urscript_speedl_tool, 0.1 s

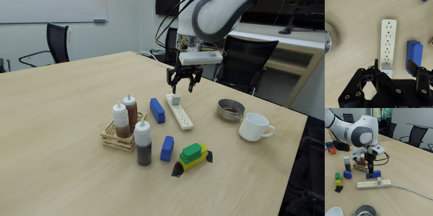R 95 287 538, 0 100 0, -96 0 -27, 70. Camera 420, 2 57 82, 100 -4 0

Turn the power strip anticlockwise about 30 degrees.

halt
